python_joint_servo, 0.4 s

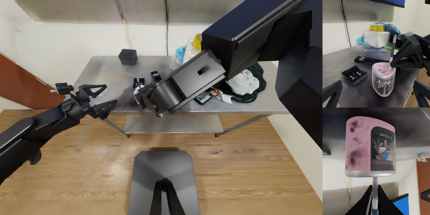R joints -88 1 115 -117 40 67 34, 491 112 101, 67 53 -52, -62 78 0, 7. L joints -14 -58 -4 114 52 -27 3, 450 235 134, 64 -76 -3, -76 -65 1, 98. Torso joints 40. Base. Camera 220 25 423, 50 0 -87, 0 -100 0
right.servo_j([-1.533, 0.019, 2.001, -2.034, 0.694, 1.168, 0.601])
right.gripper.move(0.007)
left.servo_j([-0.251, -1.020, -0.078, 1.989, 0.911, -0.474, 0.056])
left.gripper.move(0.098)
torso.move(0.040)
base.move(0.000, 0.000, 0.000)

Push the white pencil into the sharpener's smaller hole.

right.servo_j([-1.525, 0.019, 2.002, -2.028, 0.694, 1.175, 0.588])
right.gripper.move(0.030)
left.gripper.move(0.100)
